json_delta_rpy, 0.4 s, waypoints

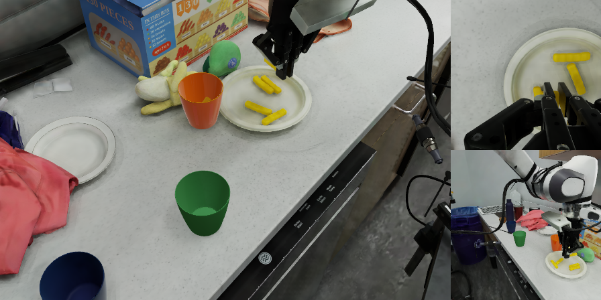R 553 -170 81, -2 3 -100, 47 88 2, 11. Camera 338 438 612, 31 -57 -76, -88 -48 0

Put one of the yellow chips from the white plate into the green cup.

{"arm": {"position": {"x": 1.9, "y": 98.3, "z": 52.8}, "rotation": {"roll": 15.3, "pitch": 16.5, "yaw": -18.2}, "grip": 0.00}}
